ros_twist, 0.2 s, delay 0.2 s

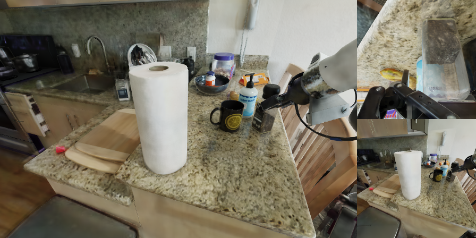R 484 -22 95, 62 -23 -75, 36 93 0, 87. Camera 269 559 392, 67 -52 -53, -63 -78 -3

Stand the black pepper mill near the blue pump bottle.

twist: {linear: {x: -0.080, y: 0.035, z: 0.113}, angular: {x: 0.00, y: 0.00, z: 0.00}}
gripper: {position: 0.088}
